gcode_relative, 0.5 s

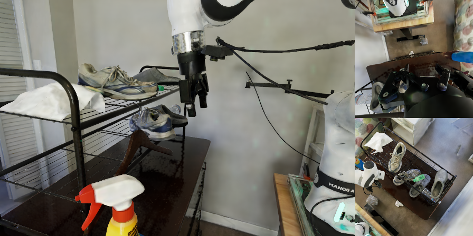R 425 136 302, -20 -6 -98, 11 99 -8, 84. Camera 293 682 443, 33 -90 -28, -93 -35 5

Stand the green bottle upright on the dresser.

G91 G1 X49.5 Y-55.9 Z46.3 A-2.4 B-14.7 C-3.4 S83.6
